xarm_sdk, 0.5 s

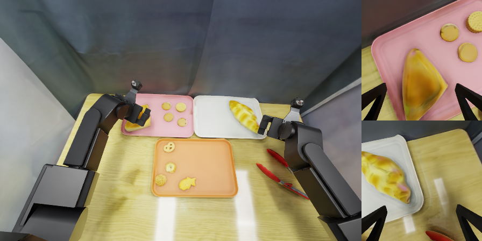R 487 -335 96, 55 -19 -81, -32 -95 0, 99. L 573 188 75, 48 -21 -85, -48 -88 -6, 99. Base. Camera 215 25 615, 50 -2 -86, 0 -100 2
right.set_servo_cartesian([486.6, -334.5, 95.6, -180.0, -35.6, -18.7])
right.set_gripper_position(844)
left.set_servo_cartesian([572.8, 187.7, 74.6, -176.2, -31.3, -30.4])
left.set_gripper_position(841)
base.move(0.0, 0.0, 0.0)

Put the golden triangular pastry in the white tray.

right.set_servo_cartesian([486.8, -334.5, 95.5, -180.0, -35.6, -18.7])
right.set_gripper_position(850)
left.set_servo_cartesian([573.3, 187.8, 25.6, -176.3, -30.8, -30.9])
